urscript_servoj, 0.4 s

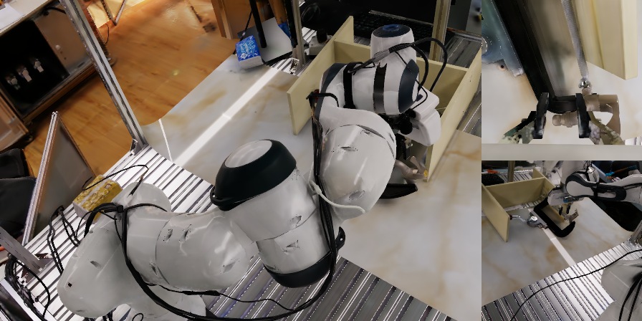R joints -75 65 75 -100 -72 105 74, 609 -220 124, -2 -11 -99, -17 -98 11, 34. Camera -80 -531 992, 40 54 -74, 63 -75 -20
servoj([-1.3099, 1.1276, 1.3043, -1.7527, -1.2638, 1.8249, 1.2978])
rq_move(147)

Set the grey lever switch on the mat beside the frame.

servoj([-1.2545, 1.1341, 1.3003, -1.6911, -1.2313, 1.8031, 1.4109])
rq_move(150)
